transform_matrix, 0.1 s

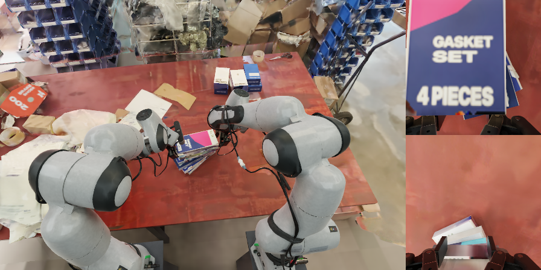R 528 -135 94, -6 25 -97, -98 -19 1, 60. L 484 98 97, 4 -24 -97, -98 -18 0, 58. Camera -97 -13 1090, 56 -4 -83, -10 -100 -2
right matrix: 0.180 -0.982 -0.057 0.528 -0.949 -0.189 0.253 -0.135 -0.259 0.008 -0.966 0.094; gripper: 0.060
left matrix: 0.173 -0.984 0.041 0.484 -0.954 -0.178 -0.240 0.098 0.243 0.002 -0.970 0.097; gripper: 0.058

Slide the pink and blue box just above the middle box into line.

right matrix: 0.208 -0.976 -0.065 0.525 -0.941 -0.218 0.259 -0.105 -0.267 0.007 -0.964 0.101; gripper: 0.059
left matrix: 0.196 -0.979 0.057 0.479 -0.945 -0.204 -0.255 0.078 0.261 -0.004 -0.965 0.111
